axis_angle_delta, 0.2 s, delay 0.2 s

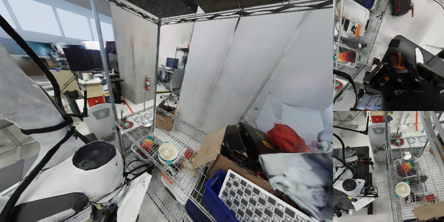R 300 -202 48, 1 0 -100, -86 -51 -1, 47. Camera 302 -380 576, 65 57 -50, 70 -70 11

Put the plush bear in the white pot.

position: 2.4 0.5 7.1; rotation: -0.03 0.08 -1.00 4.5; gripper: 0.8
